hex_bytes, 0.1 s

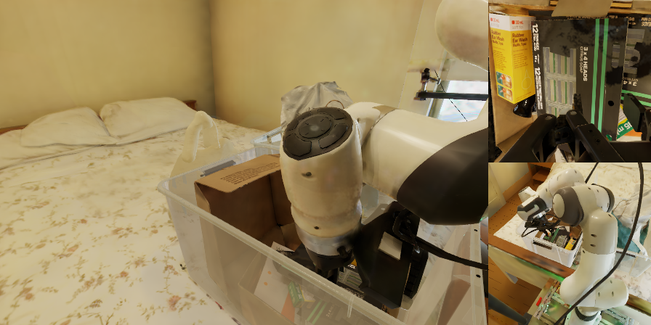R 163 383 319, 27 92 27, -56 38 -74, 48. Camera 449, -1 41 91, 100 2 0

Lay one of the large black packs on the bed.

7FF818849800800800766
